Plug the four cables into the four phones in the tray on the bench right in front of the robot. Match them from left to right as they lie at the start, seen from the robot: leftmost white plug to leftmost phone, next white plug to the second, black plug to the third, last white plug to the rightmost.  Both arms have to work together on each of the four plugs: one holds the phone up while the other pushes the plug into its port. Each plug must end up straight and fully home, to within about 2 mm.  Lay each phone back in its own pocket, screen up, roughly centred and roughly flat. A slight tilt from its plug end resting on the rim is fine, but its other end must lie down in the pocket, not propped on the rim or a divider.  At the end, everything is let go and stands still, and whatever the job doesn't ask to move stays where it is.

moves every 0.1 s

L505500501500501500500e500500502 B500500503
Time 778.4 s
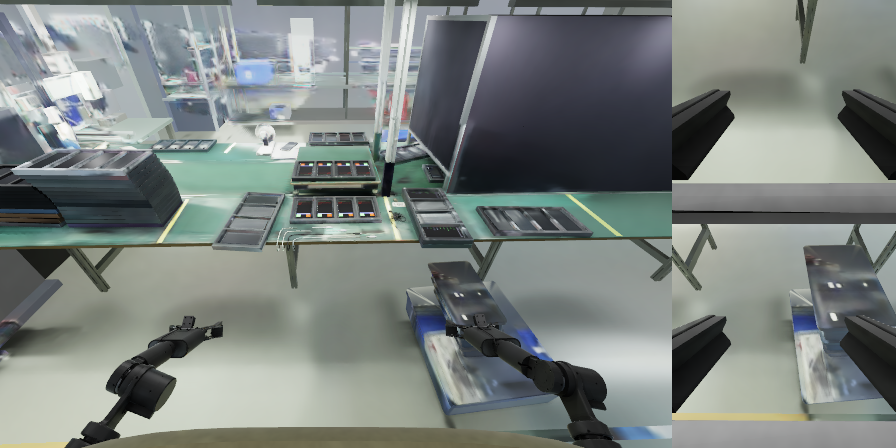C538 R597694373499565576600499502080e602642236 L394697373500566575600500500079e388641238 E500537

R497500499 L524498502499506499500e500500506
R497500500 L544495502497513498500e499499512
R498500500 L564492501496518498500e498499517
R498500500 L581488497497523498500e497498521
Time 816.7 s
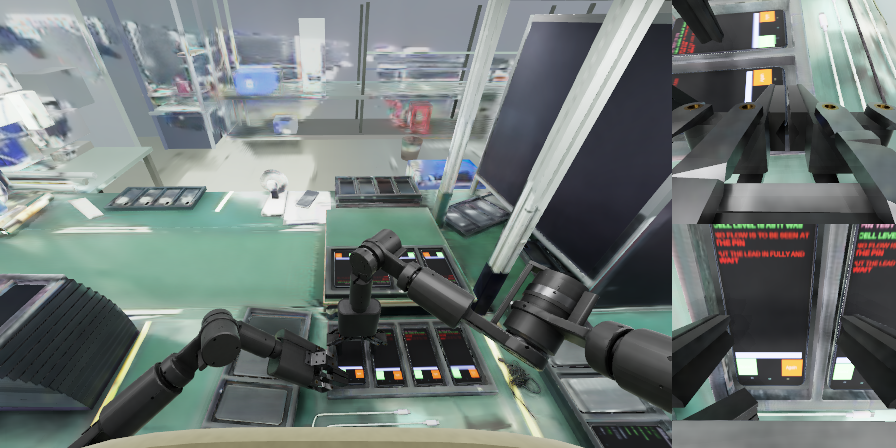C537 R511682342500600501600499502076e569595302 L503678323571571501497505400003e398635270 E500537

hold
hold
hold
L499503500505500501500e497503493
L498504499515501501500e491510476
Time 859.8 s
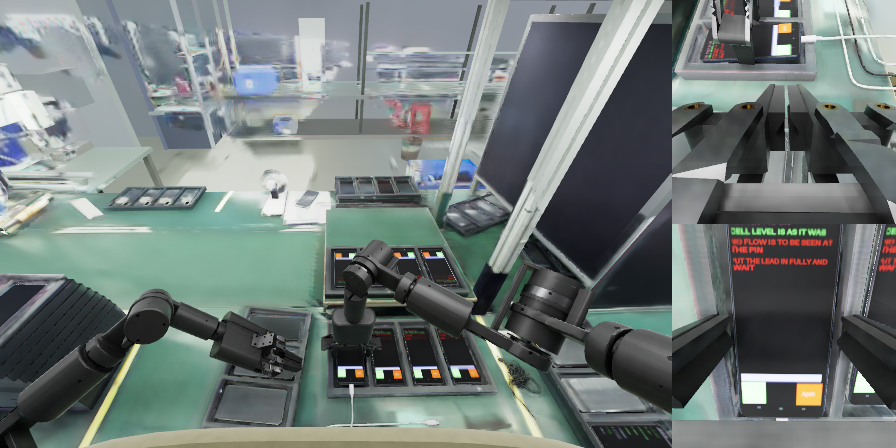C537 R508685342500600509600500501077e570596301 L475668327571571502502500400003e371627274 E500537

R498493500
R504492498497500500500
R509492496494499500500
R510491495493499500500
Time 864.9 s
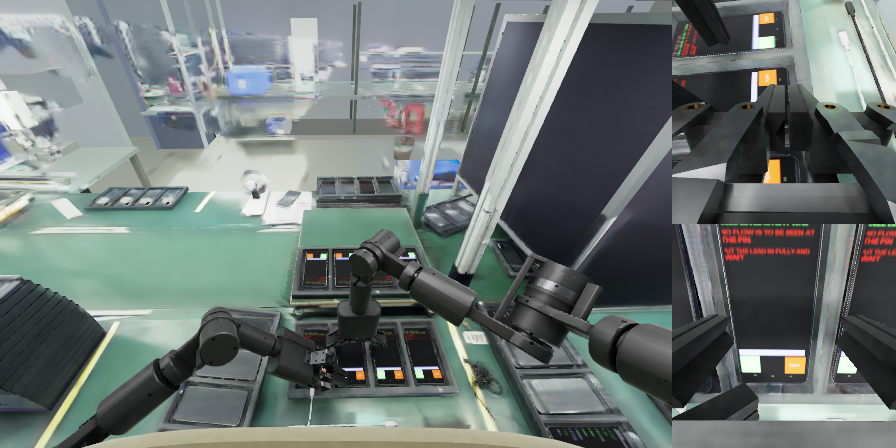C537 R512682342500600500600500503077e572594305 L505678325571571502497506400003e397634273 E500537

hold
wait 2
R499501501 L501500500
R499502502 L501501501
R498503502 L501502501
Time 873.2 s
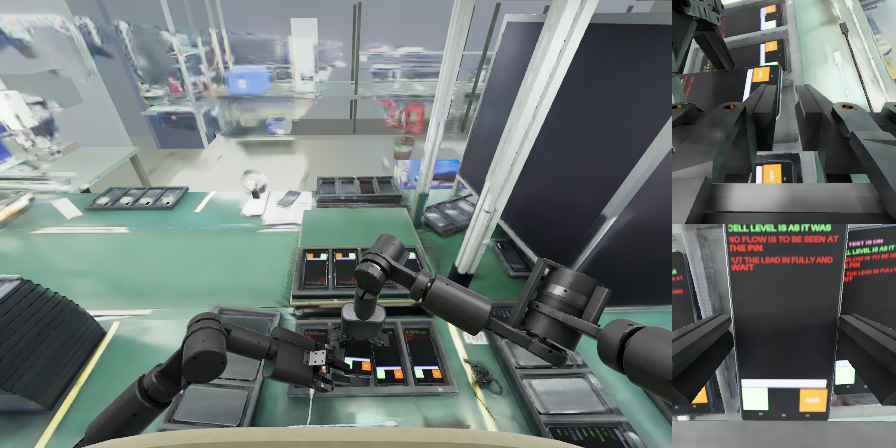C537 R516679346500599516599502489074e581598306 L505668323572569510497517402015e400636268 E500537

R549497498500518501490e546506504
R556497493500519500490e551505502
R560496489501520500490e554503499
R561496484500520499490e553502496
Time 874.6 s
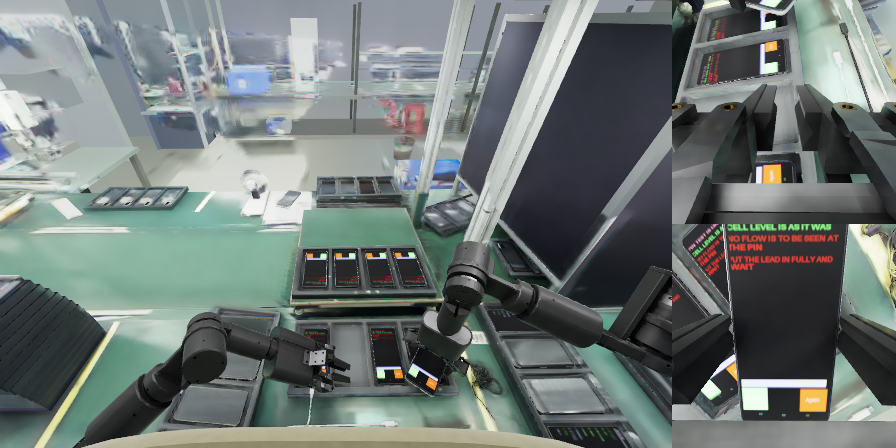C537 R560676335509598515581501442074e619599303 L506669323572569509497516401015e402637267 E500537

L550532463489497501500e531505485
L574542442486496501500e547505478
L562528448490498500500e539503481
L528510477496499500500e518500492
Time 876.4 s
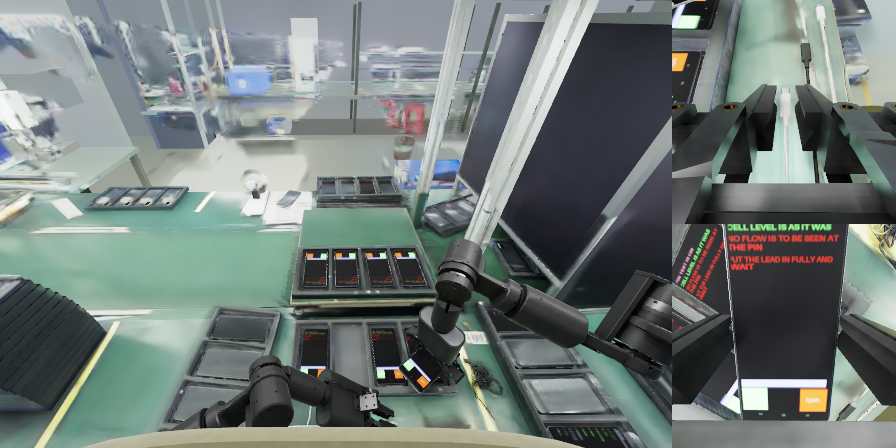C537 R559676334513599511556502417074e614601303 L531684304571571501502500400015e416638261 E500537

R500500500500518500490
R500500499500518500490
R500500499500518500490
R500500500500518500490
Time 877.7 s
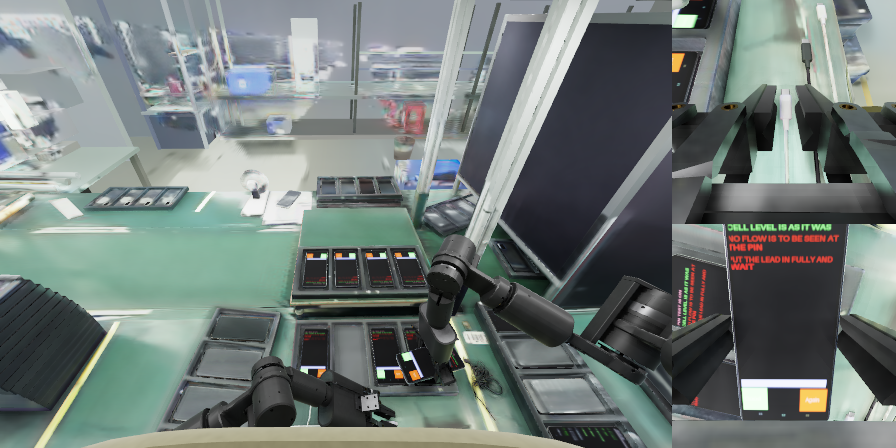C537 R560676334516599506525502403074e610604303 L532685305571571501502500400015e416638261 E500537

L498505499
L498504500500499500490
L499501500500499500490
L500500500500500500494
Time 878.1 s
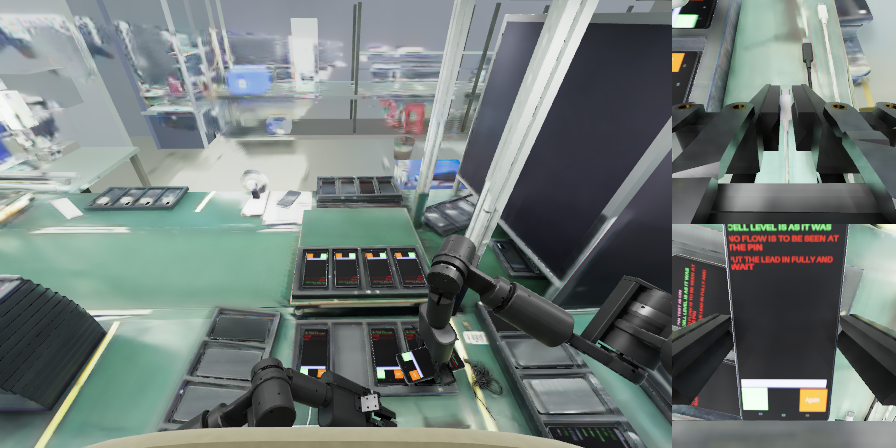C537 R560676334516599506525502403074e610604303 L532685305571570501502500400009e416638260 E500537

hold
L501495500
L501489500
L501486500
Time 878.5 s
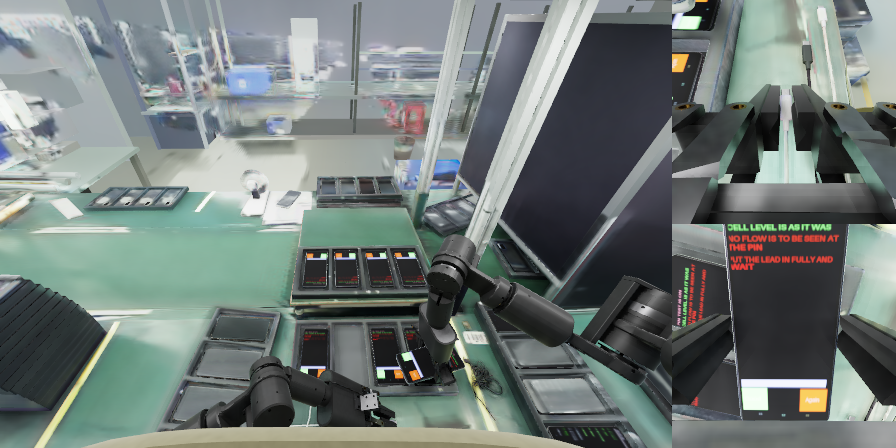C537 R560676334516599506525502403074e610604303 L531684305571571501503499400009e416638260 E500537

L502486500
L502486501
L501488501
L501493500
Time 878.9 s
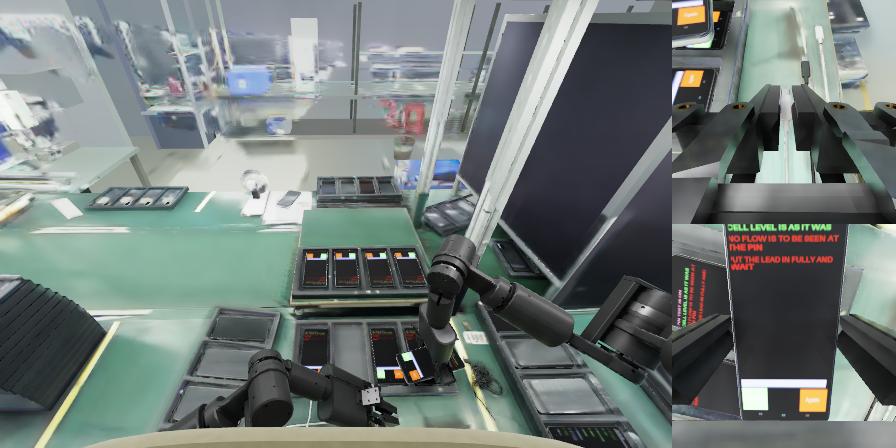C537 R560676334516599506525502403074e610604303 L532679305571571502503499400009e417637262 E500537

hold
hold
hold
L500497513500496501500e501498506
L502490541500486501500e504493517
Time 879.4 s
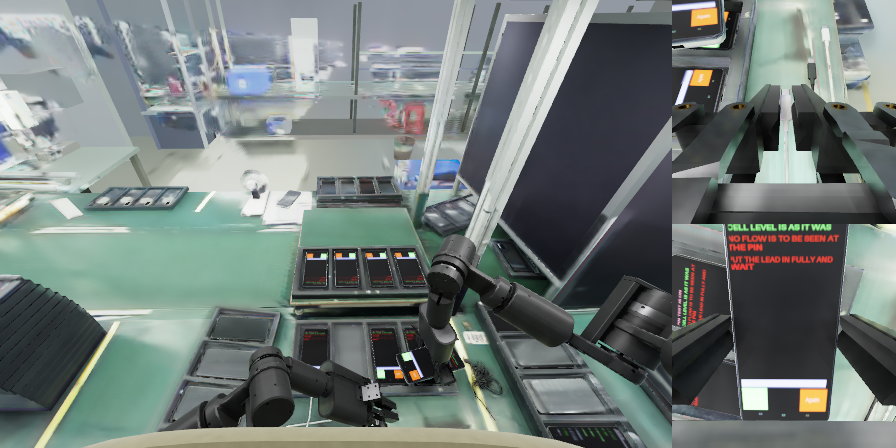C537 R560676334516599506525502403074e610604303 L532677310570571505509499400009e418636264 E500537

L503481561501479500500e505489524
L502481551502484499500e504490521
L501491523502494499500e501495510
L501498505
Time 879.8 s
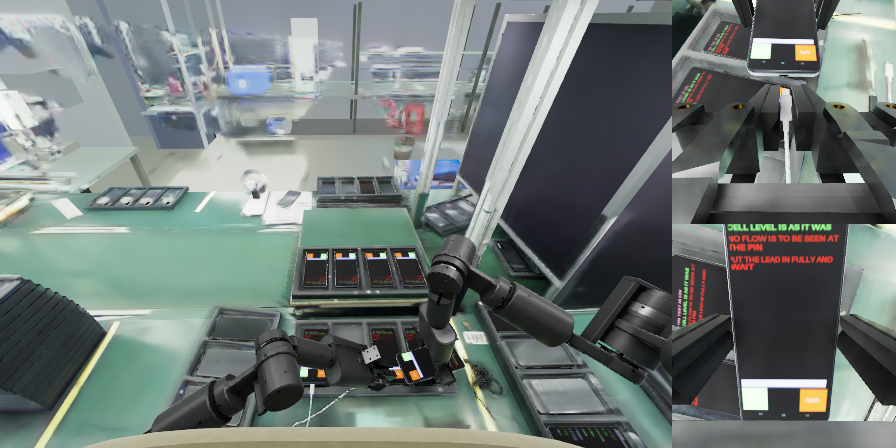C537 R560676334516599506525502403074e610604303 L532671326568570520527501404009e419633270 E500537

hold
hold
hold
L501500501
L502500502
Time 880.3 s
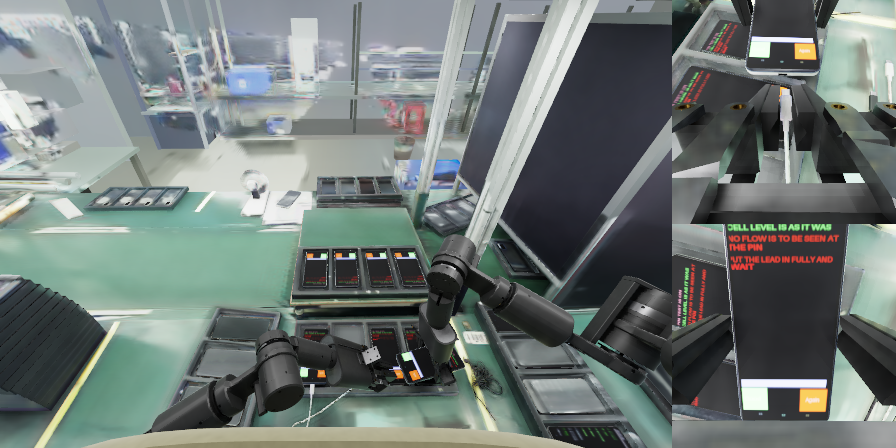C537 R560676334516599506525502403074e610604303 L533672326568570519527501404009e419633270 E500537

L502500503501501500500
L503500502
L503500502
L503499502501501500500
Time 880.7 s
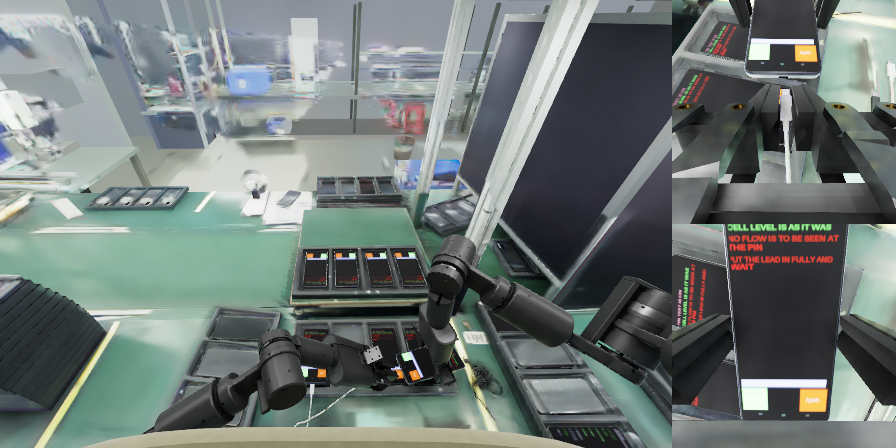C537 R560676334516599506525502403074e610604303 L534672327568570519526501403009e420633271 E500537

L502499501
hold
hold
hold
L501500501
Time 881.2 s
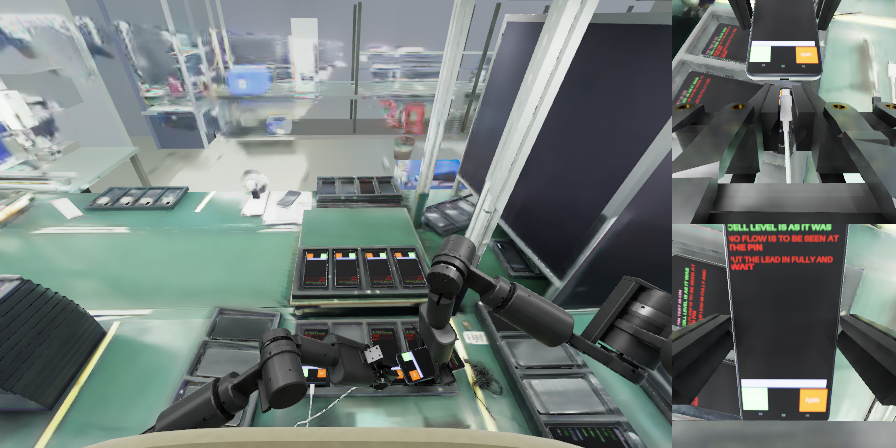C537 R560676334516599506525502403074e610604303 L534672327569570519525502403009e420633272 E500537

L503499501
L504498501
L503498502
L503499502
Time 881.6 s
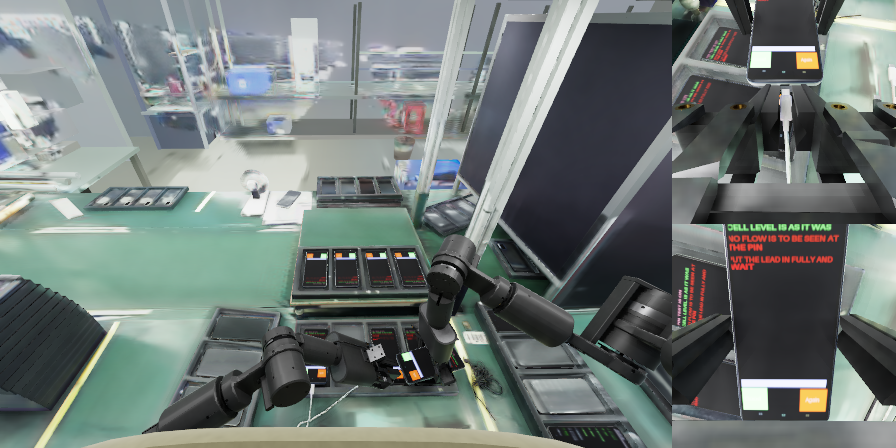C537 R560676334516599506525502403074e610604303 L535671327569570519525502403009e421632272 E500537

L504500501
L504501501
L504501501
L503500501
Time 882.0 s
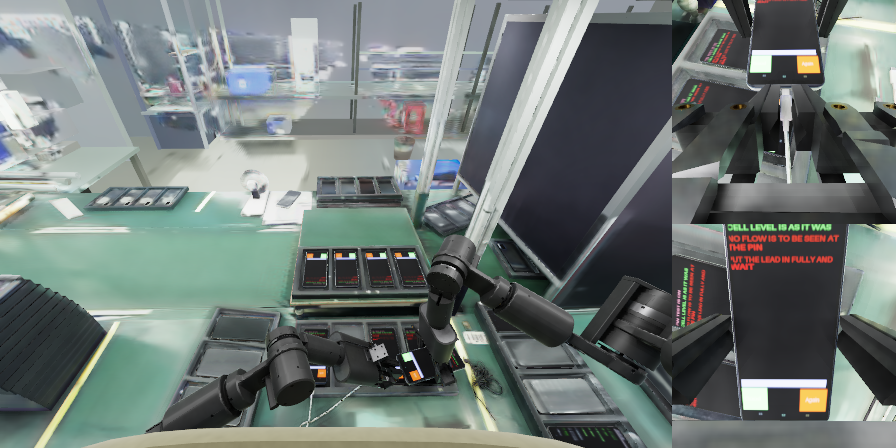C537 R560677334516599506525502403074e610604303 L537672328569570519525502403009e422632273 E500537

hold
hold
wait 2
L501500501
L503500501
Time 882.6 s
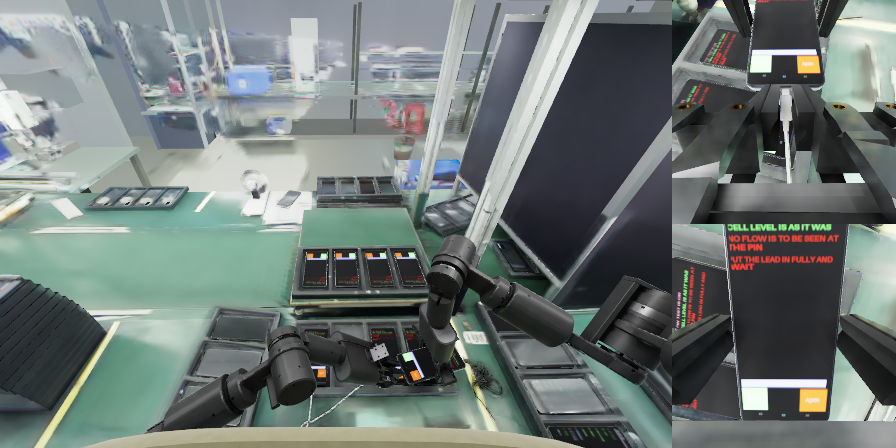C537 R560677334517598506525502403074e610604303 L537672328568570519525502403009e423631273 E500537

L504500501
L504500501
L504499501
L504499501
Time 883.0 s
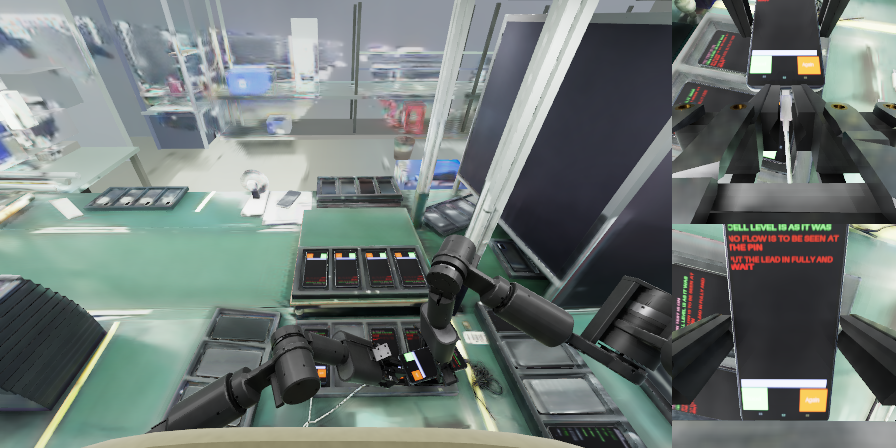C537 R561677334518598506525501403074e610604303 L538672328568571519525502403009e424631273 E500537

L504500501
L504500501
L502500500
hold
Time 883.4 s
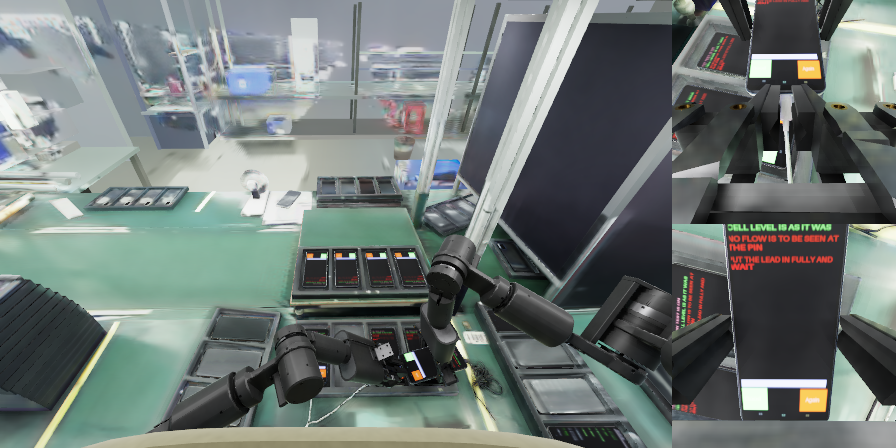C537 R561677334518598506525501403074e610604303 L540672328568571519525502403009e425630273 E500537

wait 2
L497500500
L494500499
L496500499500500500512
L499501499500500501512
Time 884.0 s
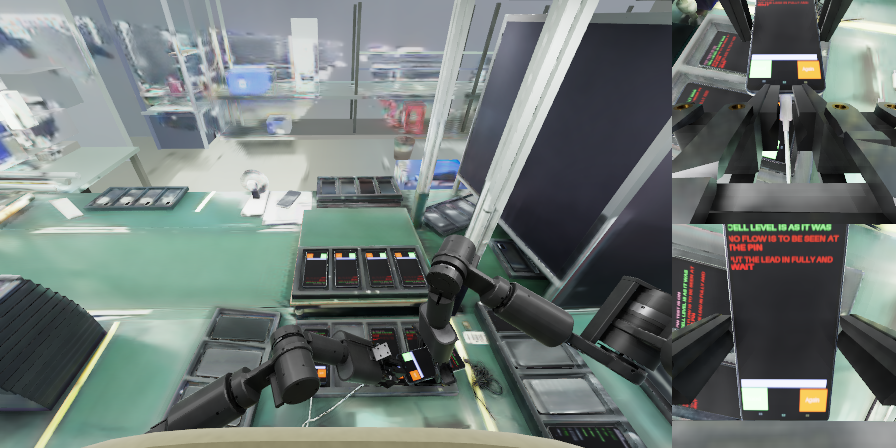C537 R560677334516598506525502403074e610604303 L538672328568570519525502403013e424631273 E500537

L500500500500500500510
hold
hold
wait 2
L499495500
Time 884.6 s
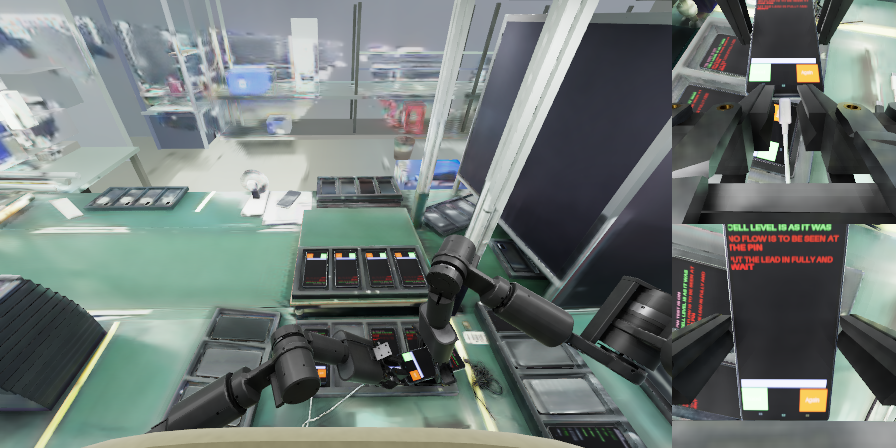C537 R560677334516598506525502403074e610604303 L539671328569570519525502403019e424631273 E500537

L498489499
L498486499
L498486500
L498486500
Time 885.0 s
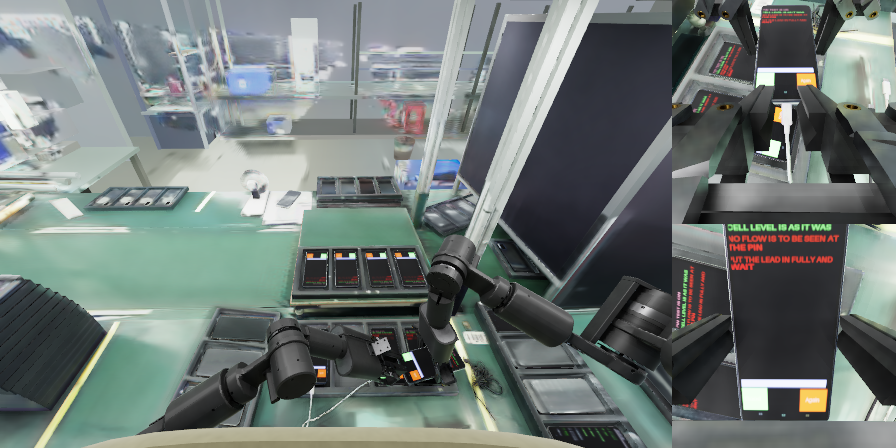C537 R560677334516598506525502403074e610604303 L538666328569570519525502403019e424630274 E500537

L498487499
L499493499
Le497498505
Le497498505
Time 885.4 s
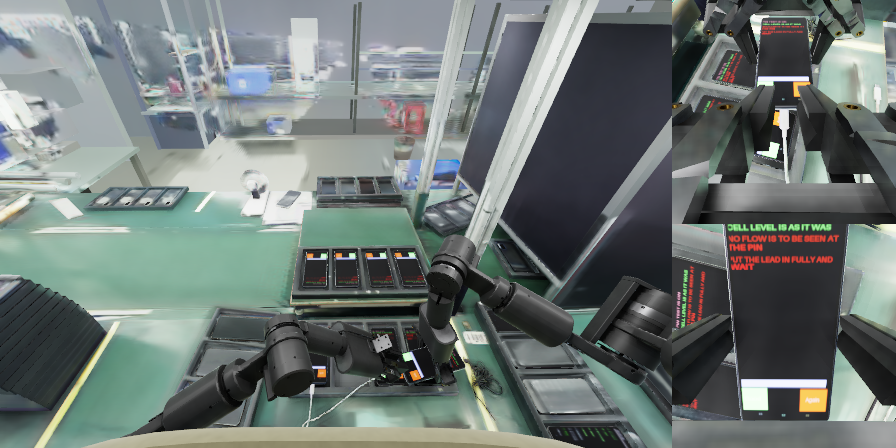C537 R560677334516598506525502403074e610604303 L538662328569570519525502403019e424629276 E500537

hold
hold
hold
L495503500499500501500e497500501
L481511501498502502500e486503502
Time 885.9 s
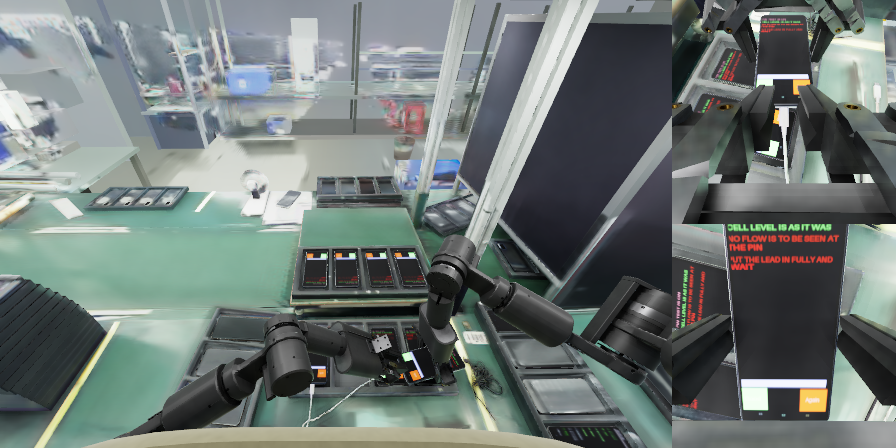C537 R560677334516598506525502403074e610604303 L536663327569570518524501403019e421630276 E500537

L463520502496503502500e472506501
L446525503495504502500e459508501
L435523502496506502500e450507500
L428517503497506501500e444504499
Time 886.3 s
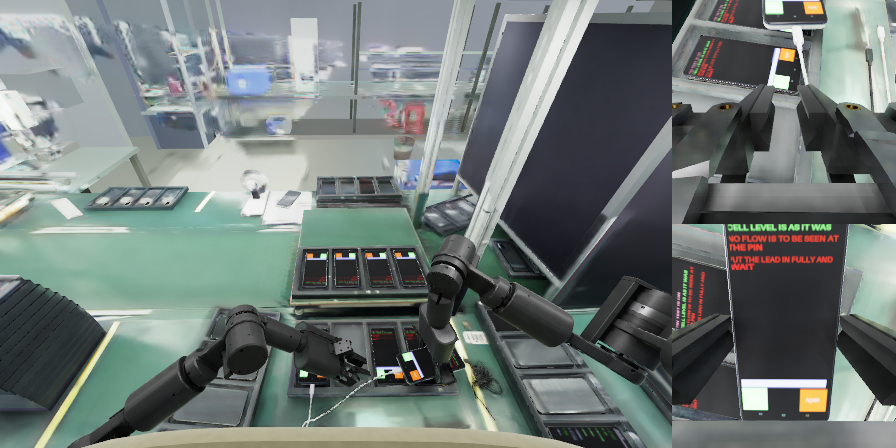C537 R560677334516598506525502403074e610604303 L513672328568573509516497401019e405632276 E500537

L427508503498506499500e442500498
L430499503500506499500e443496497
L436492502501506499500e448492497
L447488501502506498500e456491496
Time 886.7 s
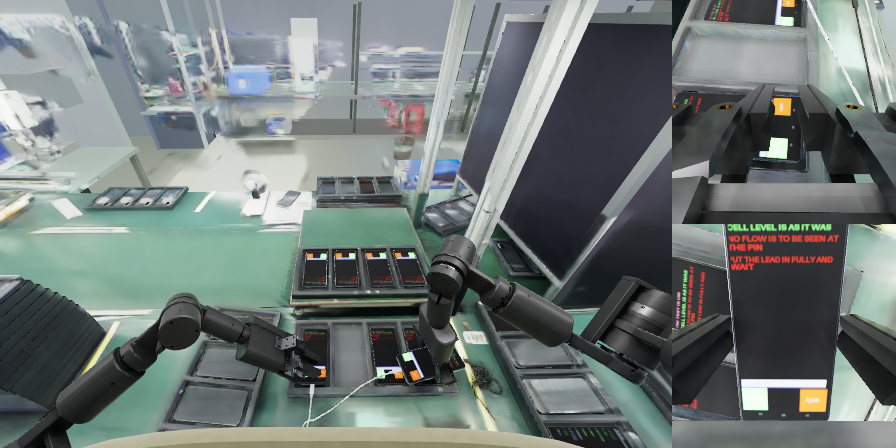C537 R560677334516598506525502403074e610604303 L485671329570571503506497400019e383630275 E500537

L460488500503505498500e466492496
L477491500502503499500e480494497
L491497500e492498499
hold
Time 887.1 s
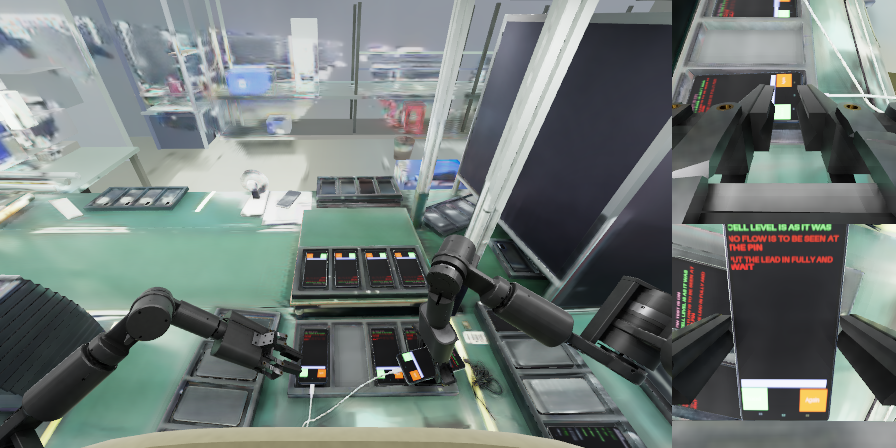C537 R560677334516598506525502403074e610604303 L477668329571571502503500400019e375628274 E500537

hold
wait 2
R499500501500499500490e498499501
R494500502499496500490e496499501
R488501503499492501490e492499502
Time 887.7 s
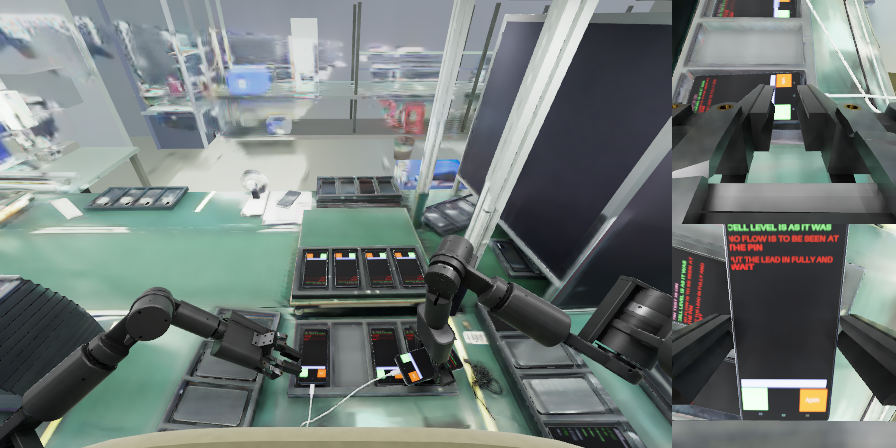C537 R559677334516599506528501404074e609604303 L477668329571571502503500400019e375628274 E500537

R483502505498489502490e489499502
R478503507498486502490e485498503
R474503508498483502490e482497504
R471503509498480502490e480497504
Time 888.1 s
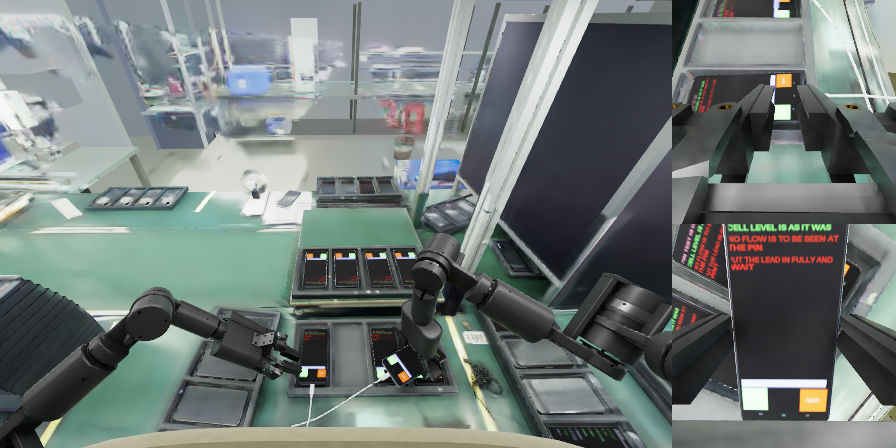C537 R549678336511599505551498414074e602603304 L477668329571571502503500400019e375628274 E500537

R468503509499478502490e478496504
R465503509499477502490e476496503
R465503509499476502490e475495503
R465502508499476502490e475494502
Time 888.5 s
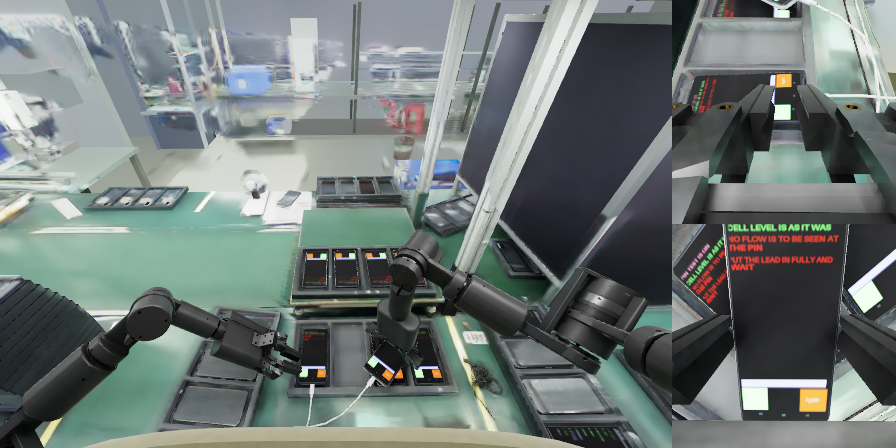C537 R536680340507600506575499434074e593602305 L477668329571571502503500400019e375628274 E500537

R465502507500476502490e475494501
R466502506500475501490e475493501
R468501505500476501490e475493500
R469501505501478501490e477493499
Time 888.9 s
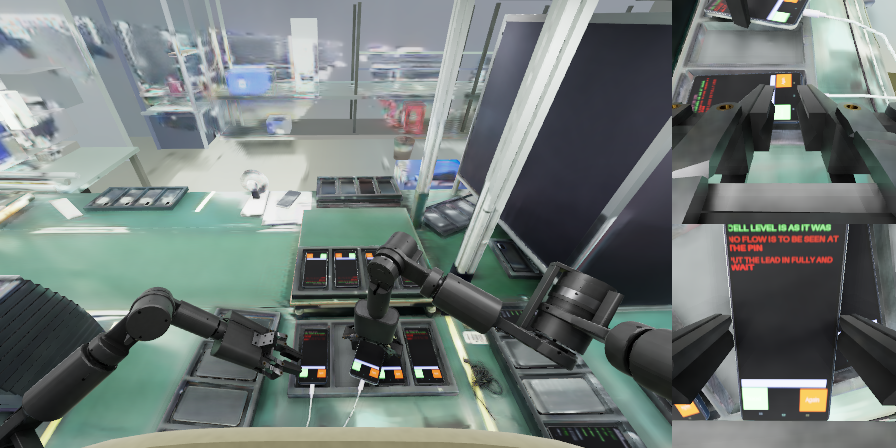C537 R521681343502600507595501469074e582599305 L477668329571571502503500400019e375628274 E500537

R472501504501479500490e479493499
R475500503501481500490e481493499
R479500502501484500490e485495499
R484500502501487500490e489496499
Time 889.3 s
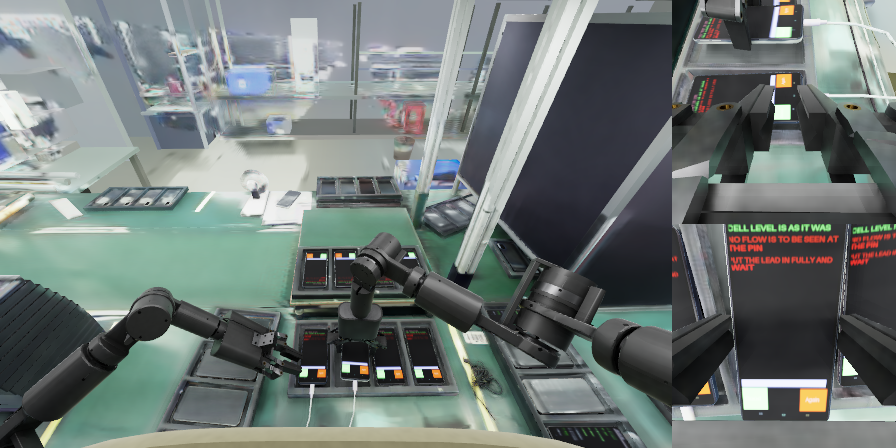C537 R511681344499600509600501495074e575596305 L477668329571571502503500400019e375628274 E500537

R488500501501491500490e492497499
R493500500501495500490e496499499
R497500500e499500500
hold
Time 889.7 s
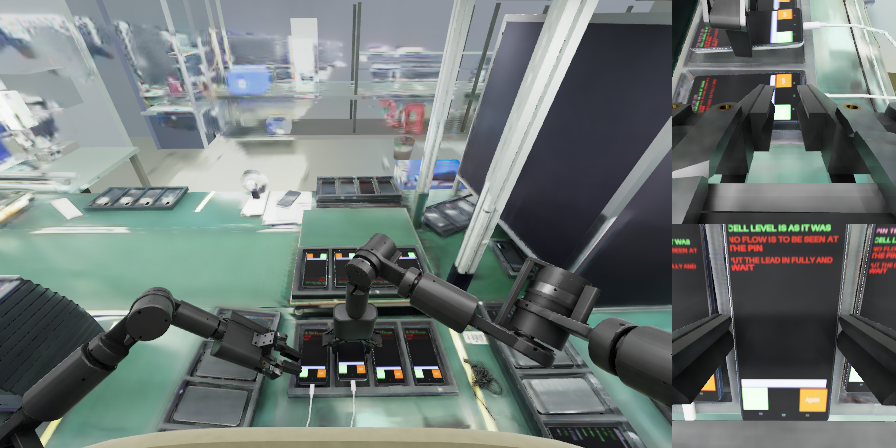C537 R509681344499600510600501502074e573596305 L477668329571571502503500400019e375628274 E500537

hold
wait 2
R500502500 L500499500500500500488
R500504500 L500499500500500500488
R500504500 L500500500500499500492
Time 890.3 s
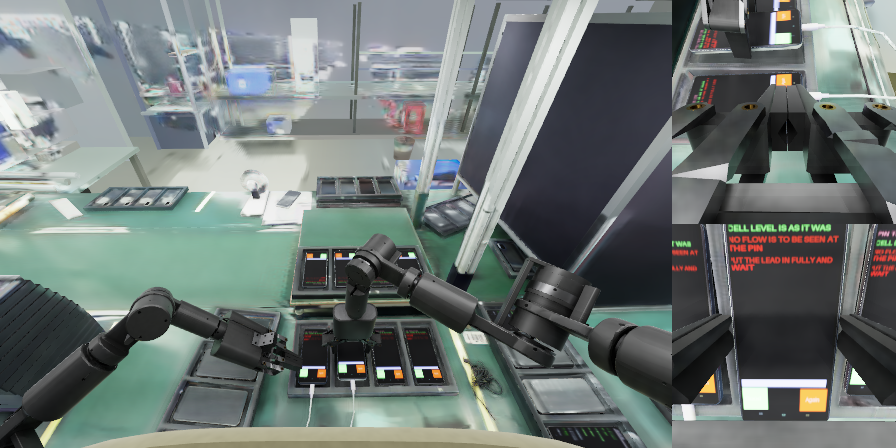C537 R509682345499599510600501502074e573596305 L477668329571571502503500400000e375628274 E500537

R500503500 L500500500500499500506
R500503500 L500500500500500500507
R499503500 L500500500500500500506
R499503500 L500500500500500500505
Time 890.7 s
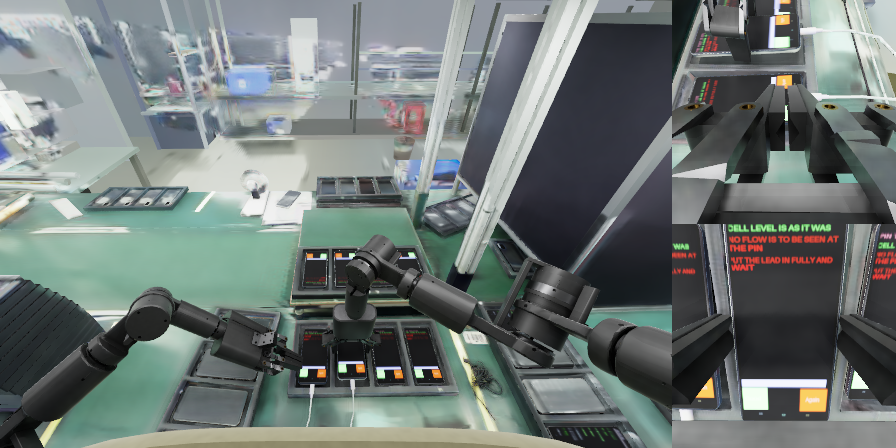C537 R509682345499599510600501502074e572596304 L477668329571570502503500400002e375628274 E500537

R500504500500499500490
R501504500
R500502500
hold
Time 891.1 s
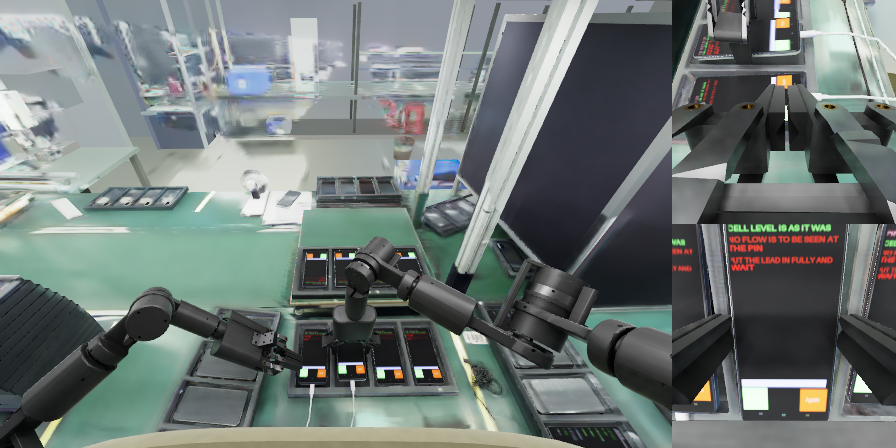C537 R509684345499599510600501503074e572596304 L477668329571570502503500400002e375628274 E500537

R500501500 L500500500500500500505
R500502500
R500503500500500500514 Le495497502
R500503500500500500506 Le495497503
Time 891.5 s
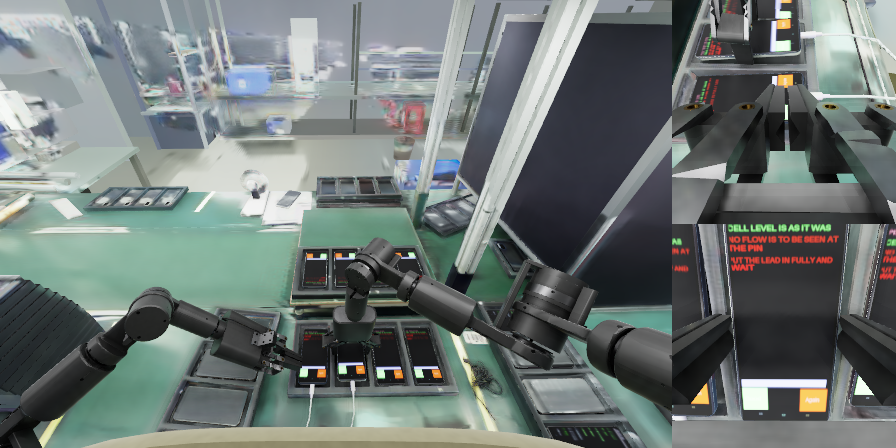C537 R509684345499599510600501503074e572596304 L476668330571570502503500400003e374628274 E500537

R500503500500500500505
R500502500
R500502500
hold
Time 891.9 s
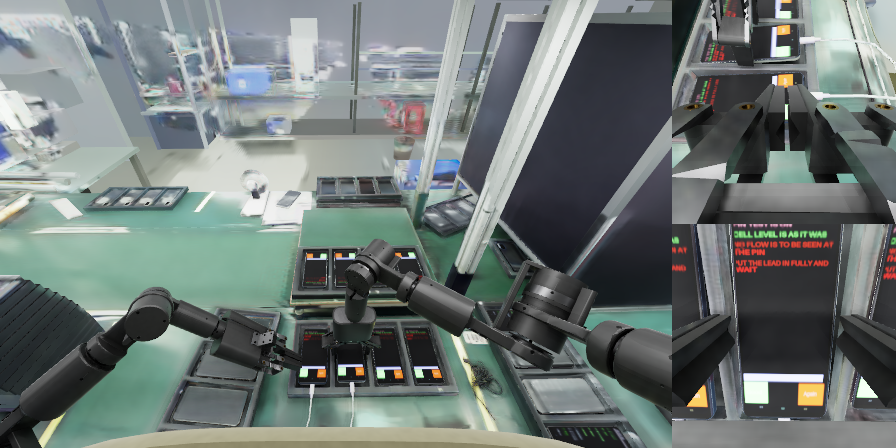C537 R509685345499599510600501503076e572596304 L476668330571570502503500400003e374628274 E500537

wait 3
R501496500
R501492500
R505491498496500500500
R509492496493500500500
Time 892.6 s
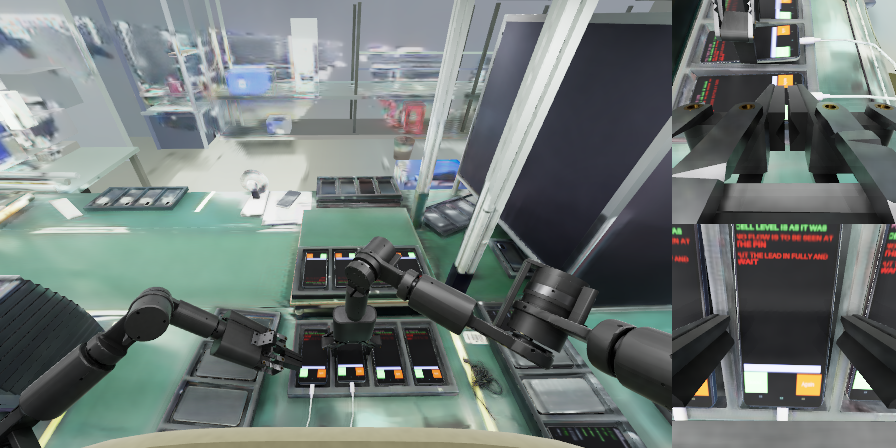C537 R510683344499600507600501504076e572596304 L476668330571570502503500400003e374628275 E500537

R511492496492501499500
R508494497494501499500
R503497498
R500499499
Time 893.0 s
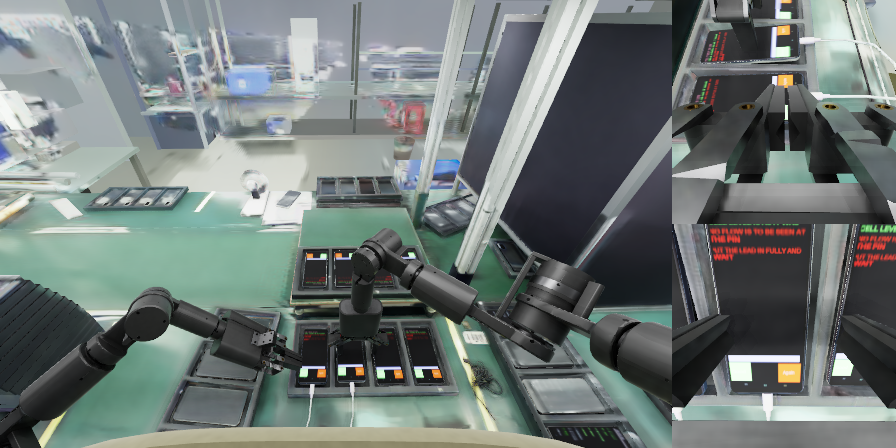C537 R513682343500600500600500503076e572594306 L476668330571570502503500400003e374628275 E500537

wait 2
B501495500
B501490500
B502485500
B502482500
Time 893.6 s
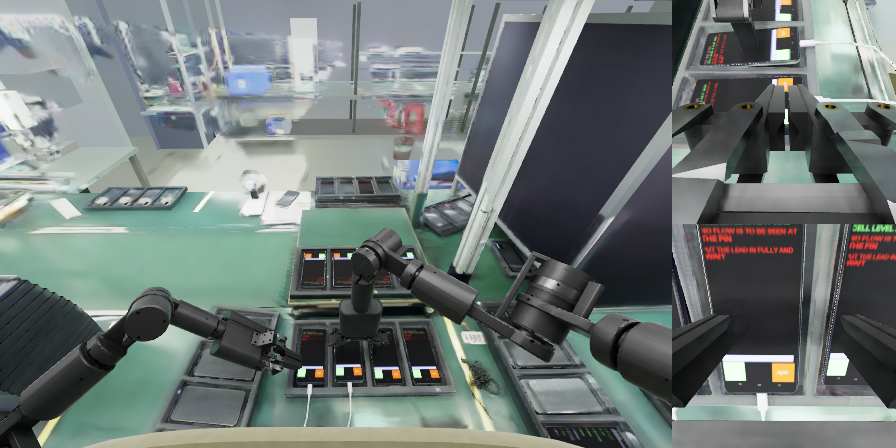C537 R514682343500600500600500503076e573594306 L477668330571570502503500400003e374628275 E500537

B502481500
B502481500
B502482500
B502482500
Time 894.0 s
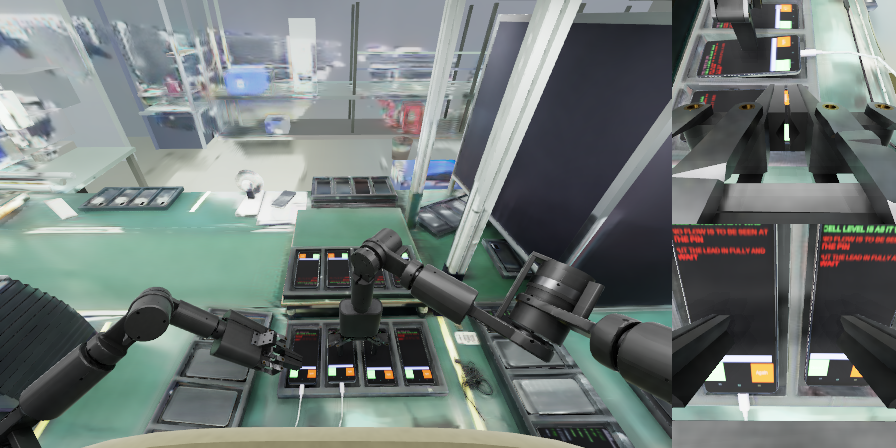C537 R514683344500600500600500503076e573595306 L478669330571570502503500400003e375629276 E500537

B502482500
B502481500
B502481500
B502481500
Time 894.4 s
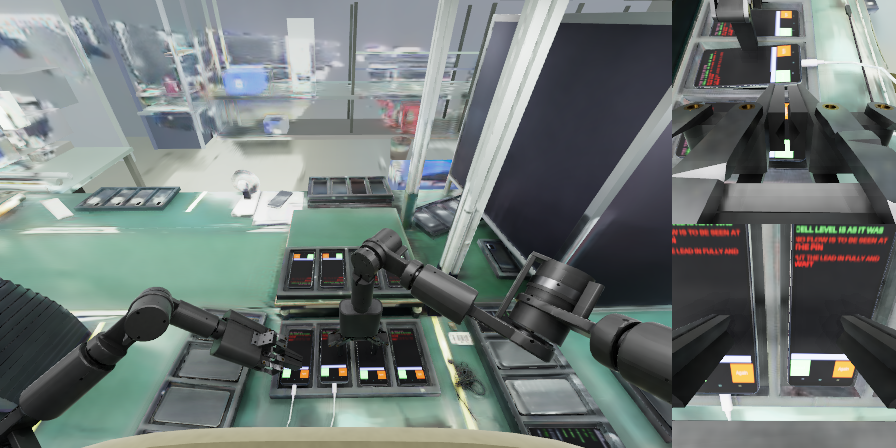C537 R513681343500600500600500502076e572593305 L476667330571570502502500400003e373627277 E500537

B502481500
B502481500
B502482500
B502482500
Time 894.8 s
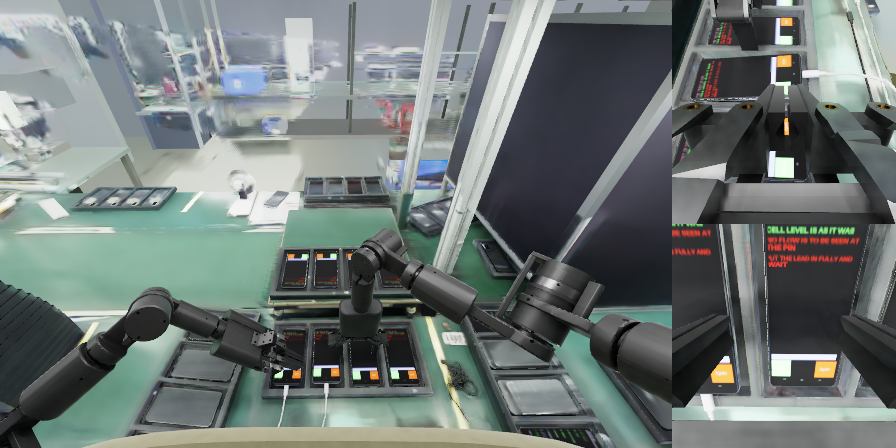C537 R514682343500600500600500502076e573593305 L477668330571570502503500400003e374627275 E500537

B502482500
B501481500
B501481500
B502481500
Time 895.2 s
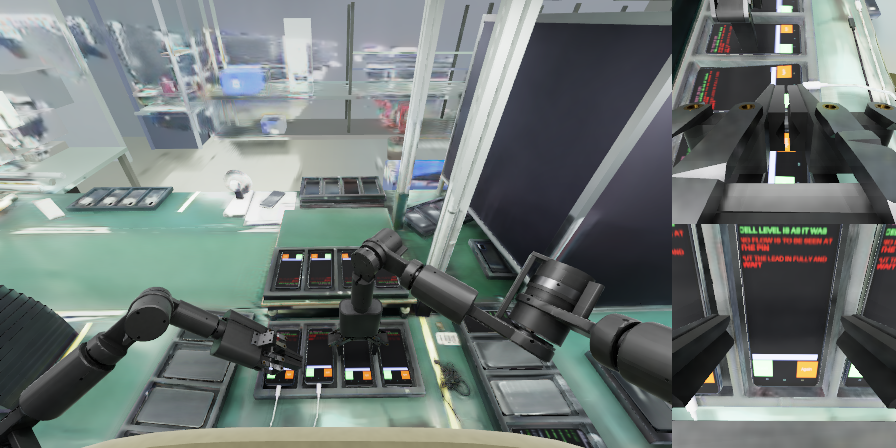C537 R512686342500600500600500502076e570598304 L475672329571570502502500400003e372632275 E500537

B502486500
B502491500
hold
hold
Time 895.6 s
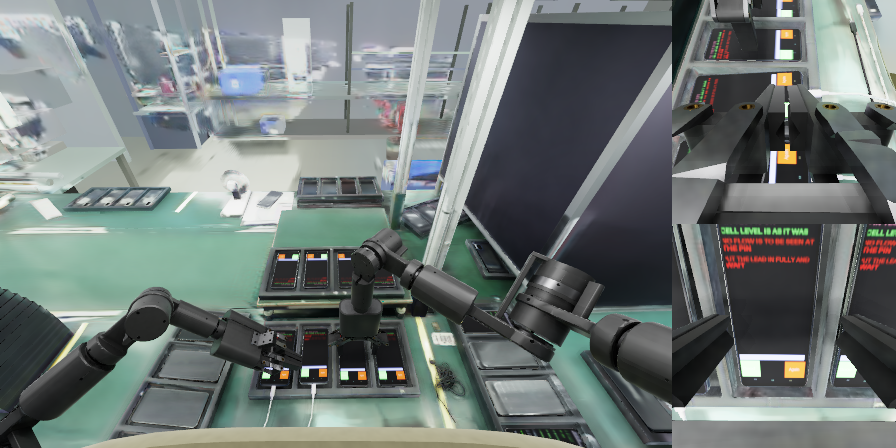C537 R511683344500600500600500502076e570595306 L474669330571570502502500400003e372629276 E500537

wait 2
L517509498e514506500
L558525491502503500500e546516498
L590530482504506500500e571519496
L578518481505506499500e560513495
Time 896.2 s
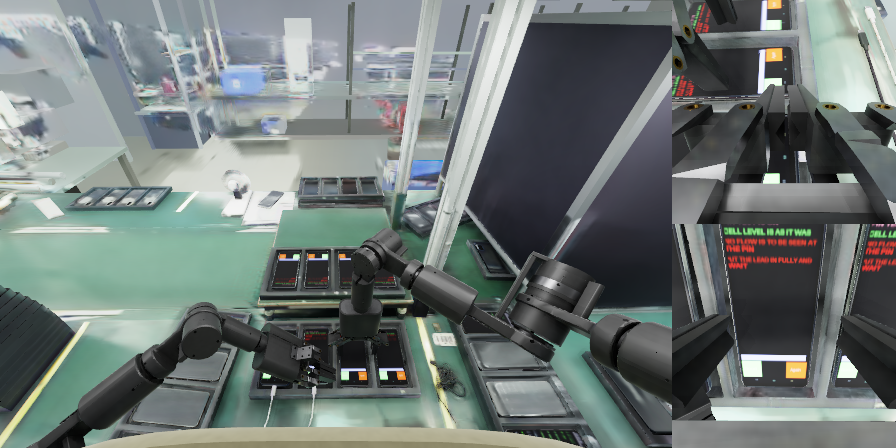C537 R511683344500600500600500502076e570595306 L499678325571571500497503400003e389634276 E500537

L536505491503503499500e527505497
L507501499
hold
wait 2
R500501501 L500500502
